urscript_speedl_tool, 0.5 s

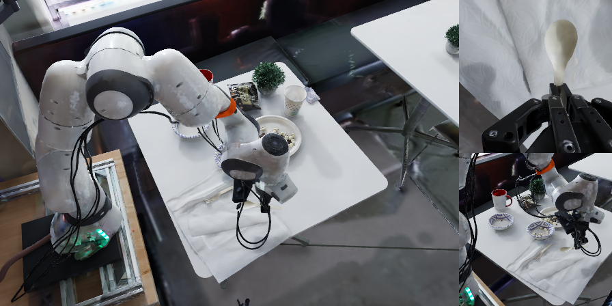R 114 1056 537, 0 100 1, 8 -1 100, 10. Camera 1115, 0 82 58, 100 0 0

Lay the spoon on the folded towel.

speedl(in_tool([0.045, -0.092, 0.000, 0.00, 0.00, -0.46]), a=5)
rq_move(255)
